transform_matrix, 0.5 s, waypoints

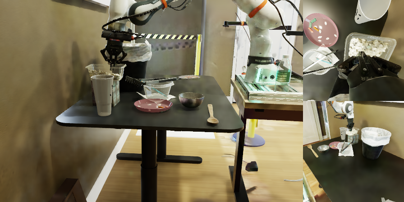R 743 259 187, 14 1 -99, 96 24 14, 10. Camera 328 1552 388, 16 -95 -27, -99 -17 0
matrix: -0.236 0.962 0.136 0.743 0.972 0.236 0.013 0.259 -0.020 0.135 -0.991 0.187; gripper: 0.010

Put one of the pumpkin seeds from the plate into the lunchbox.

matrix: -0.257 0.954 0.155 0.745 0.966 0.251 0.056 0.265 0.014 0.164 -0.986 0.188; gripper: 0.022
